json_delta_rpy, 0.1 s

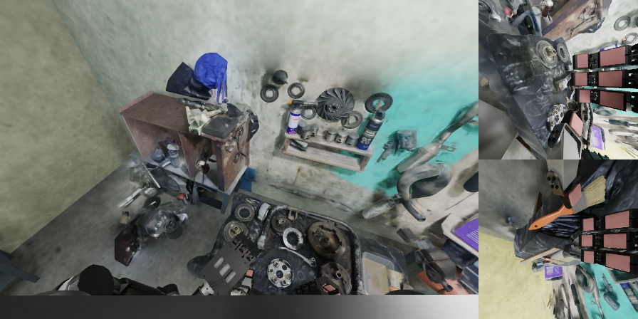R 217 -301 44, 40 16 -90, 71 -68 19, 50, tips -27 91 162, -29 140 167, -35 165 146, -31 183 119. L 350 -50 139, -10 -96 -24, -99 13 -11, 28, tips -21 -99 156, -31 -130 148, -41 -145 121, -39 -162 93. Base. Camera 108 -2 927, 71 0 -71, 0 -100 0

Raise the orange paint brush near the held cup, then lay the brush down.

{"right": {"position": {"x": -0.1, "y": -0.2, "z": -1.2}}, "left": {"position": {"x": 1.1, "y": 0.2, "z": 1.3}, "rotation": {"roll": -0.8, "pitch": 0.4, "yaw": -0.2}, "grip": 0.22}}
